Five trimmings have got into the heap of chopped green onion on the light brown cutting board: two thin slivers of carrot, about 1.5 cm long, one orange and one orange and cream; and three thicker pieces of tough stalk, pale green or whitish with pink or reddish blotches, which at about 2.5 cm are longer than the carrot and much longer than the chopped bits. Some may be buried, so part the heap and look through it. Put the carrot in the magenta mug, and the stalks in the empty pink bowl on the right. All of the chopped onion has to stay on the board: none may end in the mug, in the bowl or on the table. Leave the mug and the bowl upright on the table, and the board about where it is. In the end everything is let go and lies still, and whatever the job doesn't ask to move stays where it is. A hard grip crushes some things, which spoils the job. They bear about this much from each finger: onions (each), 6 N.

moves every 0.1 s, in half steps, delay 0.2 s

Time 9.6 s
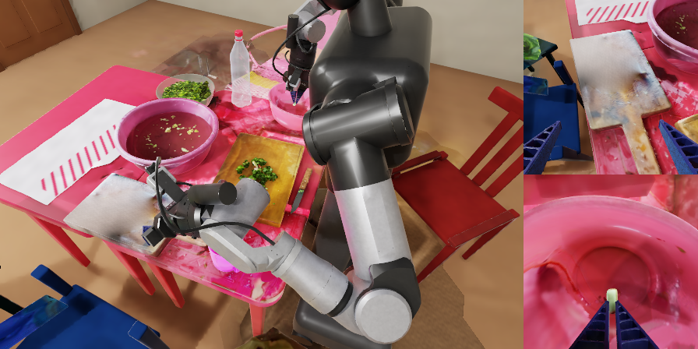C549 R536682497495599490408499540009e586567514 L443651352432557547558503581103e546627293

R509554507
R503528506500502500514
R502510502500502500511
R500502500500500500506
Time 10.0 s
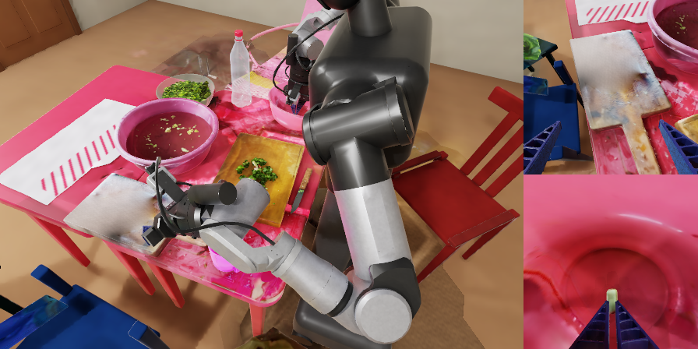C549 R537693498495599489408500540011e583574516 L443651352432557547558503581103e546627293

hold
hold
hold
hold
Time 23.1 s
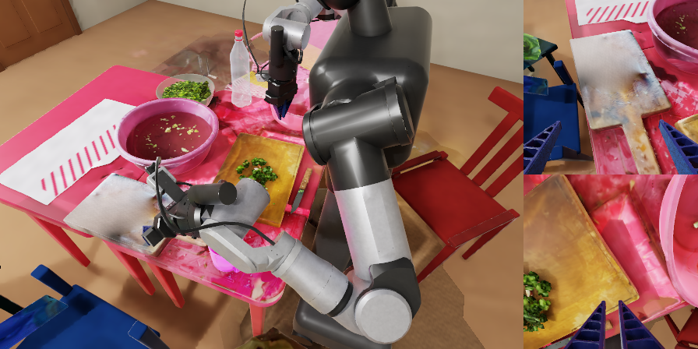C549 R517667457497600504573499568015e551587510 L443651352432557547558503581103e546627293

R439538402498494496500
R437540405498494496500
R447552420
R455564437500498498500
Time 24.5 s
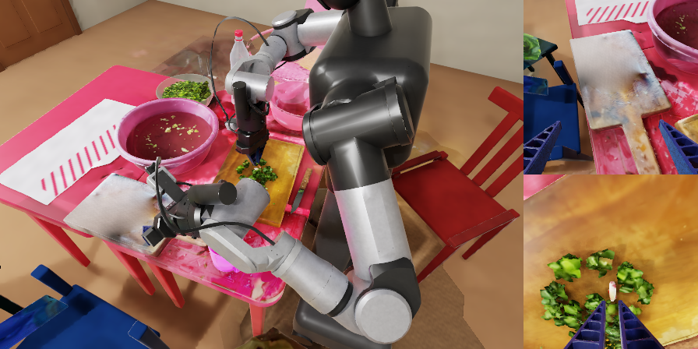C549 R497687425500600500567499574015e523606483 L443651352432557547558503581103e546627293

R500508500
R500508500
R498508500
R498508500
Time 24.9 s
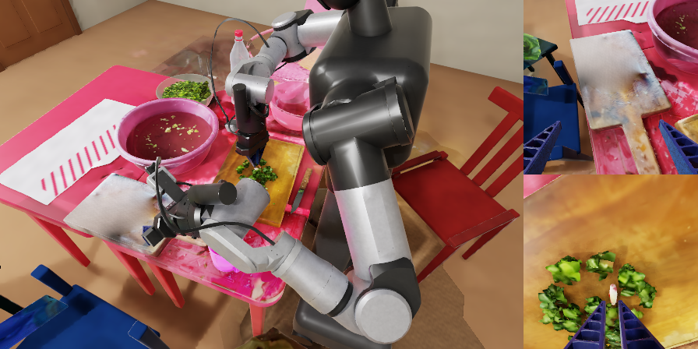C549 R497689425500600500567499574015e524607483 L443651352432557547558503581103e546627293

R500508500
R500508500
R500508500
R500508502
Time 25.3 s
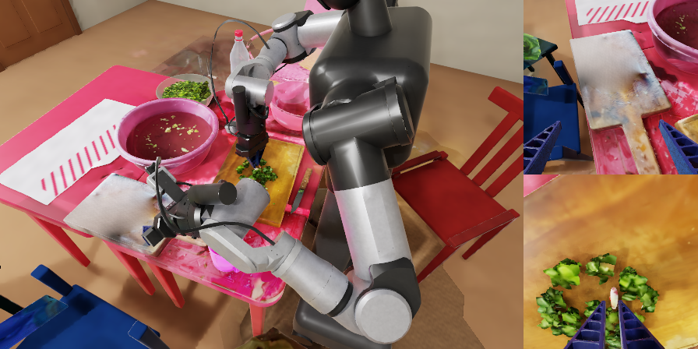C549 R497690425500600500567499574015e524607483 L443651352432557547558503581103e546627293

R500508502
R500508500
R500508500
R500508500
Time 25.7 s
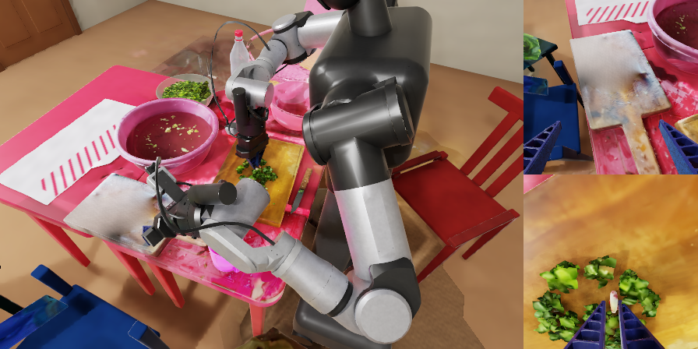C549 R497692425500600500567499574015e524608483 L443651352432557547558503581103e546627293

R500506502
hold
hold
hold
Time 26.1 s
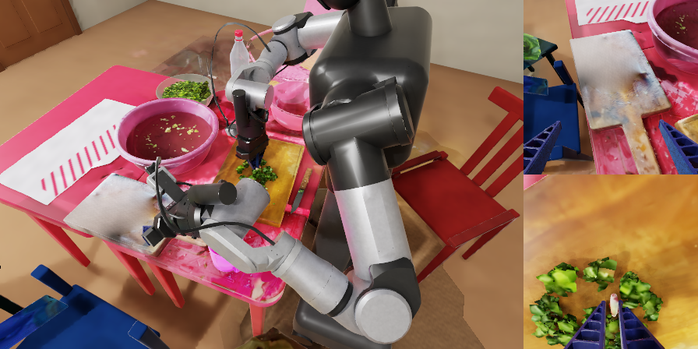C549 R497693425501600500567499574015e524609482 L443651352432557547558503581103e546627293

R500500500500500500495
R500500500500500500495
R500500500500500500495
R500500500500500500495
R500500500500500500495
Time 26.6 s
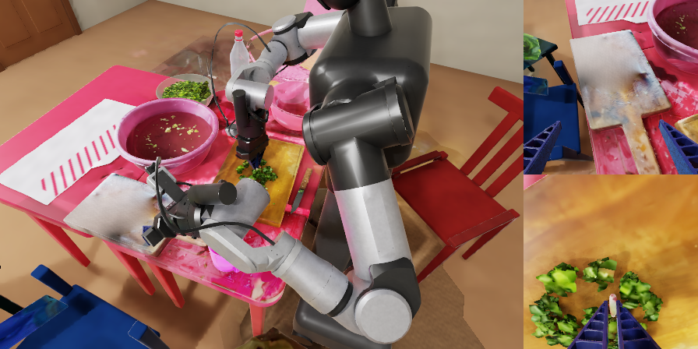C549 R497693425500600500567499574010e524609482 L443651352432557547558503581103e546627293

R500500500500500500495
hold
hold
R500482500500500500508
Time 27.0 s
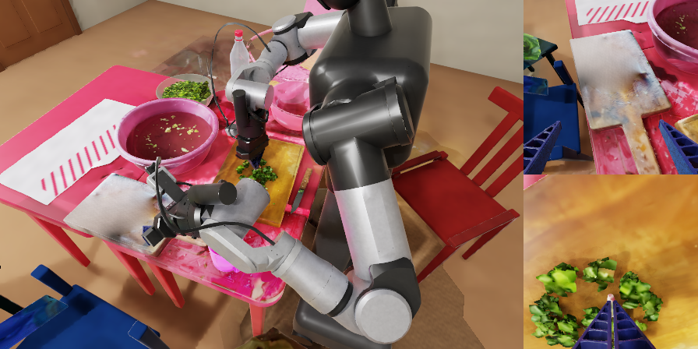C549 R497693425500600500567499574005e524608483 L443651352432557547558503581103e546627293

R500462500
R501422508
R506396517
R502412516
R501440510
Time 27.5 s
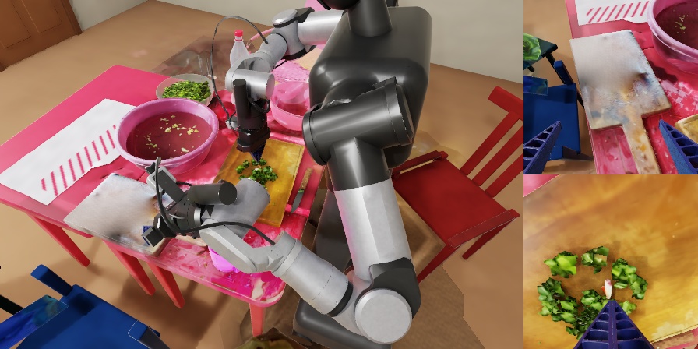C549 R499682426502600501567498574003e524604485 L443651352432557547558503581103e546627293

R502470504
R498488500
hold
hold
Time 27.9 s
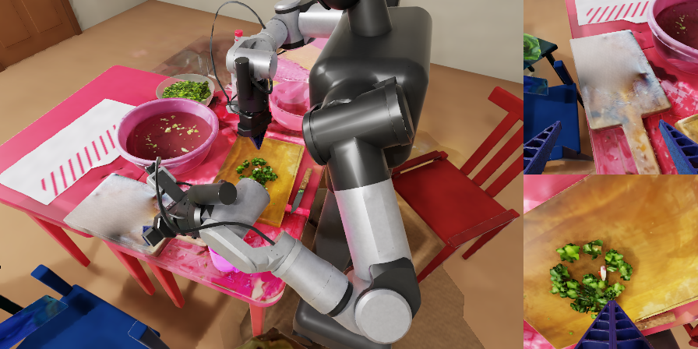C549 R499672428501600500567499574002e524598488 L443651352432557547558503581103e546627293

R497514494500502502514
R495530491500502502512
R496560484500504498506
R494578483
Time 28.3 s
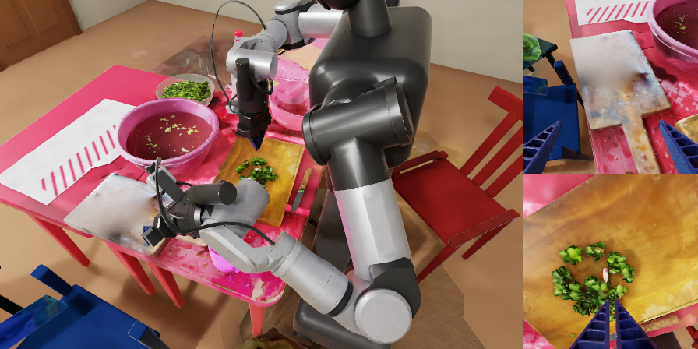C549 R498674427499600500568500574011e523599487 L443651352432557547558503581103e546627293

R501570490
R502552498
R500528502
R502510500
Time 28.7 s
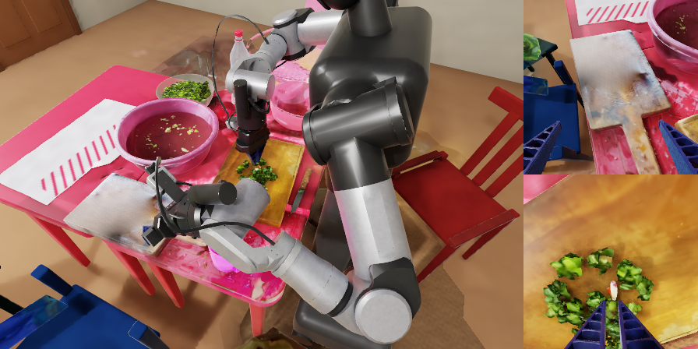C549 R497687425500600500569500572014e523606484 L443651352432557547558503581103e546627293

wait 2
R502504500
R502508500
R504510498
R502508498
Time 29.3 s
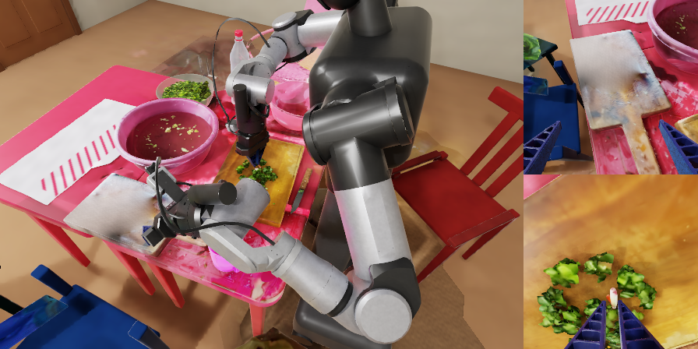C549 R497689425500600500569500572014e524607483 L443651352432557547558503581103e546627293

R502506500
R500508502
R500510500
R500510500
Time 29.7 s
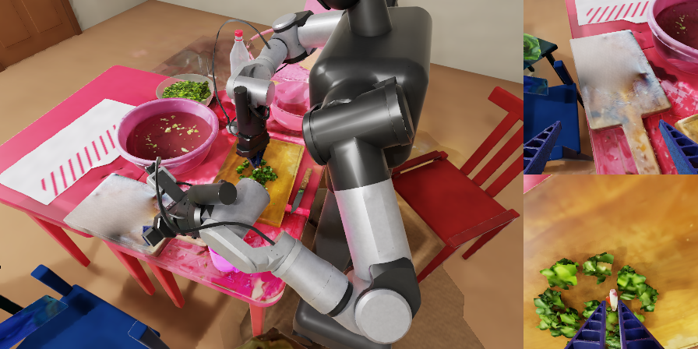C549 R498690425500600500569500572014e524608483 L443651352432557547558503581103e546627293

R502508500
R500506500
R500506500
R500508500
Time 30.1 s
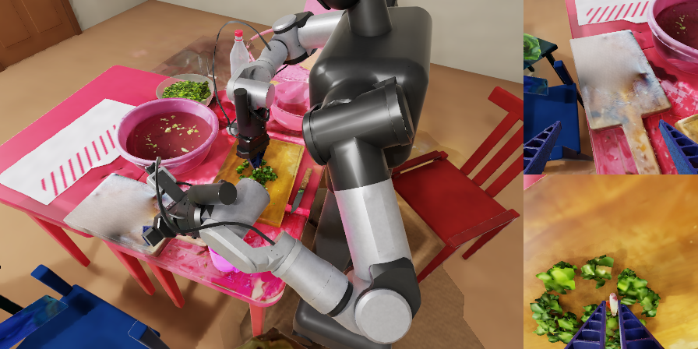C549 R498692425500600500569500572014e524608483 L443651352432557547558503581103e546627293

R502508500
R502508500
R500508500
R500510500
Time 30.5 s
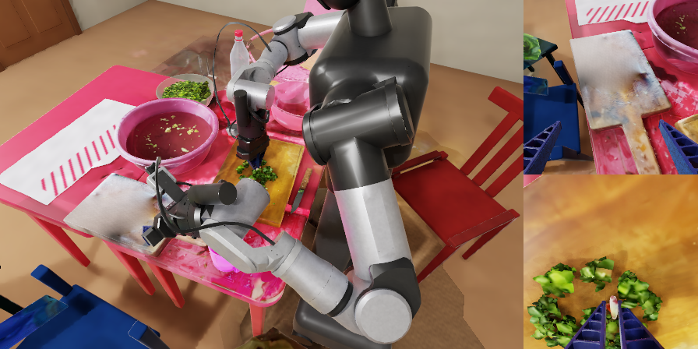C549 R498693425500600500569500572014e524609483 L443651352432557547558503581103e546627293

R500510500
R500500500
hold
R500498500
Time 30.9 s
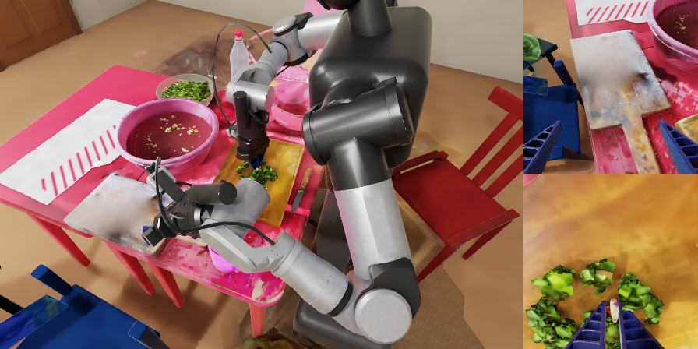C549 R497694425500600500569500572014e525609482 L443651352432557547558503581103e546627293

R500496500
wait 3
R500498500500500500495
R500498500500500500495
R500500500500500500495
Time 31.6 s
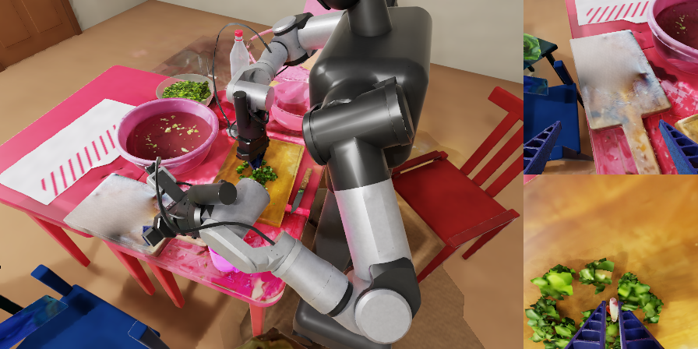C549 R498694425501600500569499573013e524609482 L443651352432557547558503581103e546627293

R500500500500500500495
R500500500500500500495
R500500502500500500495
hold
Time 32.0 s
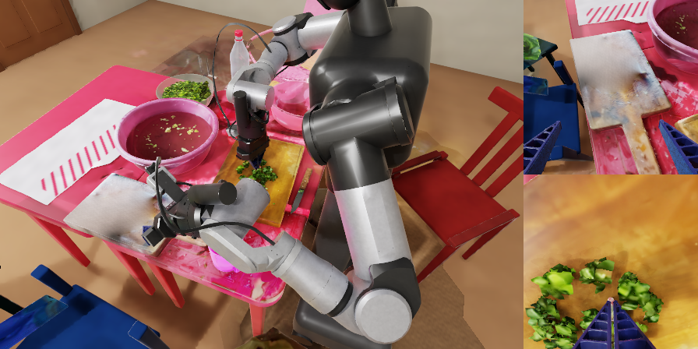C549 R498694425501600500569499573005e524609482 L443651352432557547558503581103e546627293

hold
R500488500500500500508
R500474500
R498456500
R500446502
R501430510
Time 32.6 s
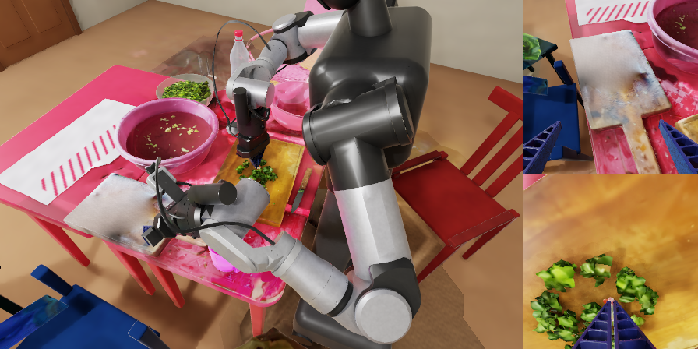C549 R498690425501600501569499572005e524607483 L443651352432557547558503581103e546627293

R506420519
R504436516
R503458510
R502480504
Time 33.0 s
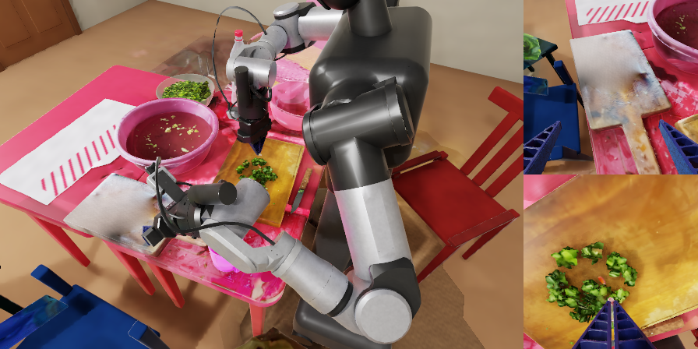C549 R499676427501600501569499572005e524601487 L443651352432557547558503581103e546627293

R498494502
hold
hold
R508496517
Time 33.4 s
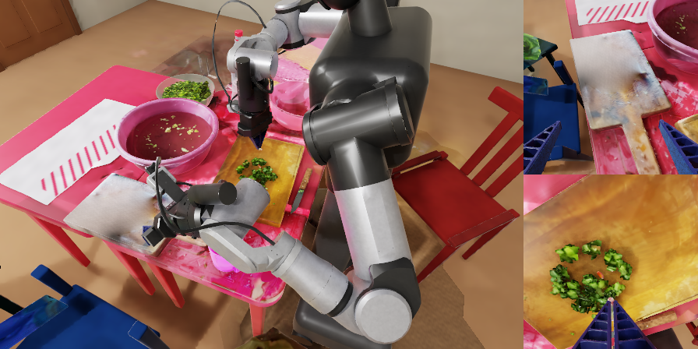C549 R499672428500600500569499572005e524598489 L443651352432557547558503581103e546627293

R516492534
R532484569502500504500
R545478596
R553476611502498504500
R553476613502500504500e605442577
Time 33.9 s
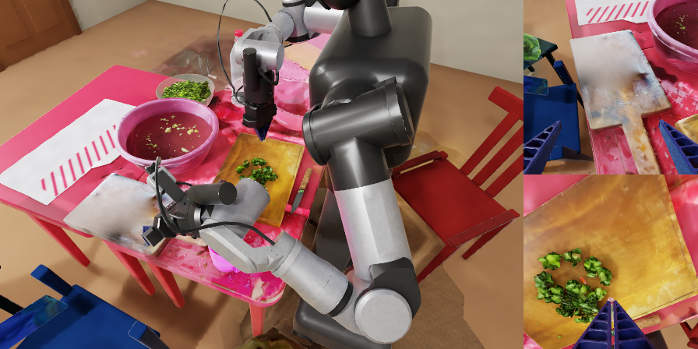C549 R504670439499600502569500572005e531595497 L443651352432557547558503581103e546627293

R556480616504500504500e616438567
R556486618504500504500
R558492616502500504500
R558496618504502504500
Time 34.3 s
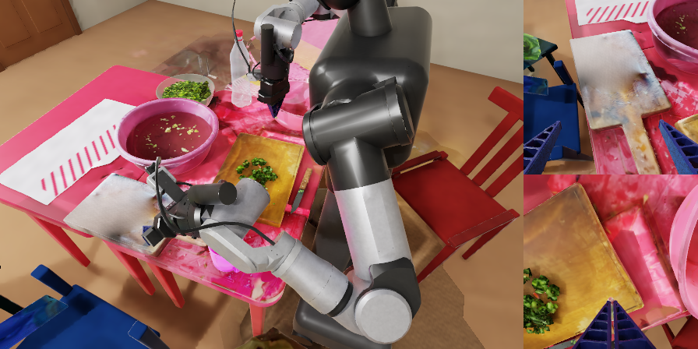C549 R516665466496600504568500573005e557582512 L443651352432557547558503581103e546627293

R558500618504502504500
R558500618
R553520613504502502500
R548544607504504502500
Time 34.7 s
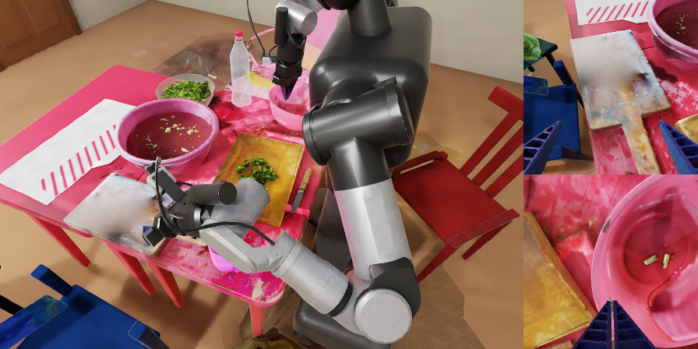C549 R525664487493600506568501574005e578570515 L443651352432557547558503581103e546627293

R540574570
R527592545
R518602516
R514600515
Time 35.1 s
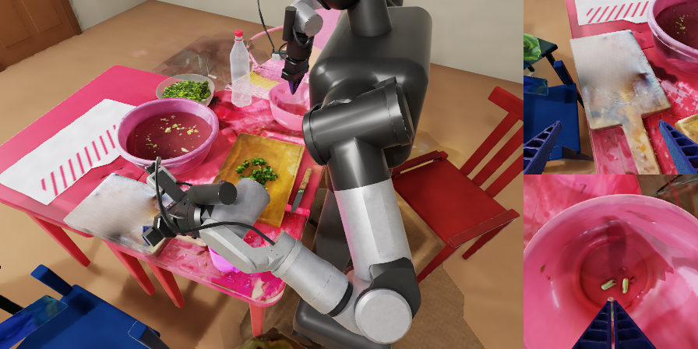C549 R533677505491599508568500573005e587566514 L443651352432557547558503581103e546627293

R511578509
R511556507
R507530505502502500515
R504512502502502500515
